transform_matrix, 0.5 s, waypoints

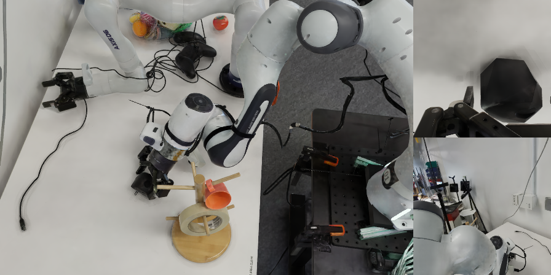R 682 17 26, 45 32 -83, -58 81 0, 87. Camera 441 471 1066, 7 -52 -85, -99 -13 0
matrix: -0.679 -0.582 0.448 0.682 -0.484 0.813 0.324 0.017 -0.553 0.003 -0.833 0.026; gripper: 0.087

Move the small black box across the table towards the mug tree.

matrix: -0.676 -0.581 0.454 0.673 -0.479 0.814 0.329 0.010 -0.560 0.005 -0.828 0.042
